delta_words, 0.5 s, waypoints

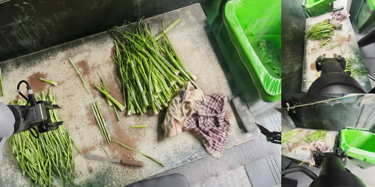R 413 967 252, -48 57 67, 82 2 57, 88. L -255 948 252, 30 91 29, 24 22 -94, 41. Camera 1163, 0 95 32, 100 0 0

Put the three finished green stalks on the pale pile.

L right 50 down 68 away 17 tipnear 2 cw 33 tipleft 9 close 1
